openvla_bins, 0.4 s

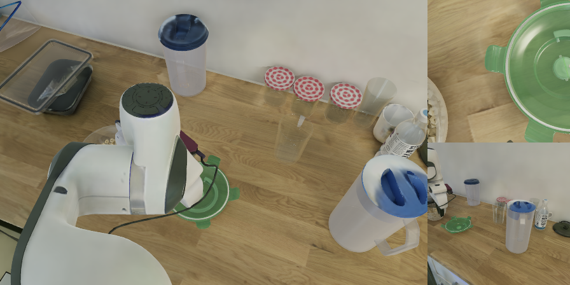R -122 97 754, -9 47 88, 76 60 -24, 34. Camera 806, 0 -54 -84

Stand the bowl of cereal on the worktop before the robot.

71 104 126 134 140 158 99
